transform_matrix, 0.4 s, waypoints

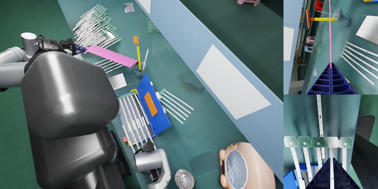R 155 -183 82, -5 3 -100, -100 1 5, 9. L 120 539 272, 89 -12 -45, -46 -34 -82, 3. Camera 142 -192 969, 19 37 -91, 89 -46 0
right matrix: -0.016 -0.998 -0.054 0.155 -0.999 0.014 0.029 -0.183 -0.028 0.054 -0.998 0.082; gripper: 0.009
left matrix: 0.055 -0.462 0.885 0.120 -0.934 -0.336 -0.117 0.539 0.352 -0.821 -0.450 0.272; gripper: 0.003

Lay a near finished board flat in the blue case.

right matrix: -0.064 -0.998 -0.009 0.171 -0.996 0.064 -0.062 -0.036 0.062 0.005 -0.998 0.083; gripper: 0.000
left matrix: 0.055 -0.461 0.886 0.120 -0.934 -0.336 -0.117 0.539 0.352 -0.821 -0.450 0.272; gripper: 0.000
